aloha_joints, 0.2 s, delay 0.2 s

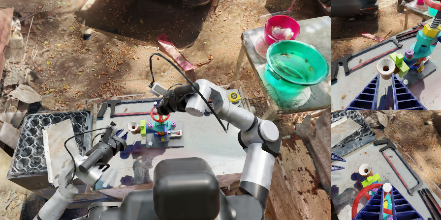R joints -85 -46 43 -96 -81 71 -82, 476 45 342, 35 61 -71, 86 -50 0, 14. L joints 8 63 7 -144 50 48 73, 391 203 246, 75 -43 -50, -50 -87 0, 25. Camera 18 17 1204, 44 -1 -90, -6 -100 -2
[0.136, 1.092, 0.125, -2.510, 0.877, 0.831, 1.271, 0.24, -1.478, -0.799, 0.751, -1.676, -1.420, 1.235, -1.438, 0.14]

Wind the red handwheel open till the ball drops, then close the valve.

[0.136, 1.092, 0.125, -2.510, 0.877, 0.831, 1.271, 0.24, -1.486, -0.792, 0.756, -1.688, -1.411, 1.238, -1.419, 0.07]
